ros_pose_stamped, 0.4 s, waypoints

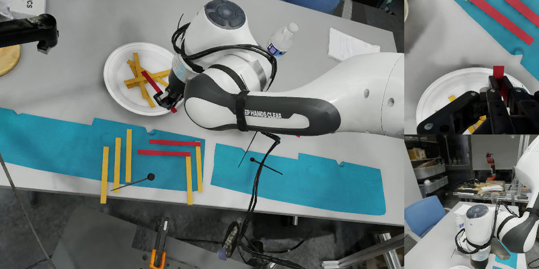R 497 194 92, 0 2 -100, -81 58 1, 11. Camera 53 246 865, 45 -17 -88, 27 -91 31
pose: {position: {x: 0.4966, y: 0.1936, z: 0.0921}, orientation: {x: -0.456, y: 0.890, z: 0.011, w: 0.005}}
gripper: {position: 0.0113}

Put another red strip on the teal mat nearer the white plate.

pose: {position: {x: 0.4473, y: 0.2433, z: 0.0974}, orientation: {x: -0.677, y: 0.736, z: 0.002, w: 0.001}}
gripper: {position: 0.0000}
